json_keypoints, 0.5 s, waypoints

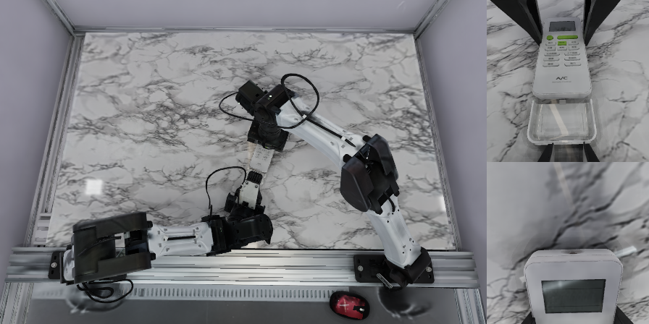R 344 -71 20, 1 -1 -100, -33 -94 0, 54. L 214 -31 13, 81 -29 -51, -34 -94 0, 21. Camera 20 -7 863, 30 0 -95, 1 -100 0
{"right": {"points": [343.2, -70.6, 139.9, 356.5, -36.5, 19.7, 331.9, -106.5, 20.0]}, "left": {"points": [116.8, 4.1, 73.3, 207.2, -50.4, 12.5, 221.3, -11.6, 12.6]}}

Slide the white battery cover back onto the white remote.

{"right": {"points": [343.4, -70.4, 139.9, 355.1, -41.0, 19.8, 333.9, -101.4, 20.0]}, "left": {"points": [136.4, -1.1, 73.1, 227.1, -53.6, 11.2, 240.4, -15.9, 11.6]}}
